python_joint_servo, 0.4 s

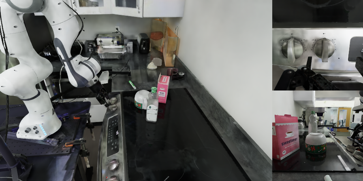R joints -23 0 44 -161 -120 167 -42, 334 147 47, 46 -4 -89, -2 -100 3, 82. Camera 431 -717 686, 8 84 -54, 100 -10 0
arm.servo_j([-0.406, 0.002, 0.763, -2.811, -2.088, 2.912, -0.731])
arm.gripper.move(0.082)

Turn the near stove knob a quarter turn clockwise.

arm.servo_j([-0.406, 0.203, 0.760, -2.725, -2.209, 2.794, -0.672])
